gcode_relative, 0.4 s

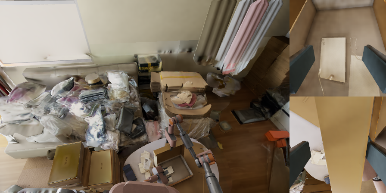R 506 -181 275, -17 -7 -98, -92 -36 19, 71. L 350 -186 85, 45 -63 -63, -86 -49 -12, 62. Camera -60 5 1428, 70 4 -71, 7 -100 1

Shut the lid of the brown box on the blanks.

T1 G91 G1 X-5.8 Y-1.0 Z-1.2 A-0.1 B-0.3 C1.8 S71.7
T2 G91 G1 X-53.9 Y73.0 Z29.4 A3.4 B8.0 C-2.7 S60.7
